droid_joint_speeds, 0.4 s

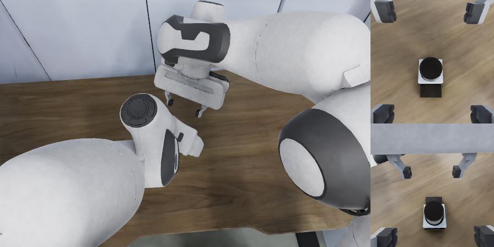R joints 29 17 -8 -112 28 106 -98, 469 16 131, -45 26 -85, 50 87 0, 77. L joints -3 -13 -29 -161 -30 168 71, 381 63 109, 27 -17 -95, -50 -86 1, 77. Camera 16 49 803, 51 -4 -86, -8 -100 0

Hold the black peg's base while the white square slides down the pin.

[0.01, 0.00, -0.01, 0.00, 0.00, 0.00, 0.00, 0.00, 0.00, 0.00, 0.00, 0.00, 0.00, 0.00, 0.00, 0.00]
